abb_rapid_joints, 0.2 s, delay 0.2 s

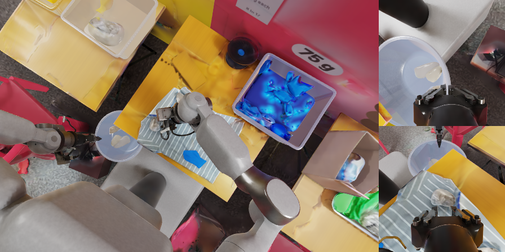R joints -7 74 -62 81 0 -12 -64, 287 121 19, -33 32 -89, 69 72 0, 27. L joints 36 -10 85 -108 47 19 3, 62 330 -82, 17 -20 -96, -65 71 -26, 4. Camera 298 -25 972, 5 4 -100, 57 -82 0
T_ROB_R: MoveAbsJ [-6.7,73.9,-61.8,81.0,-0.2,-12.5,-63.7], vmax, fine, tool0;
T_ROB_R: g_MoveTo 27.5;
T_ROB_L: MoveAbsJ [35.9,-10.5,84.9,-107.9,46.8,18.5,3.0], vmax, fine, tool0;
T_ROB_L: g_MoveTo 3.7;

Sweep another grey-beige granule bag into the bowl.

T_ROB_R: MoveAbsJ [-10.9,77.3,-59.9,79.5,0.3,-10.5,-63.5], vmax, fine, tool0;
T_ROB_R: g_MoveTo 26.9;
T_ROB_L: g_MoveTo 0.0;
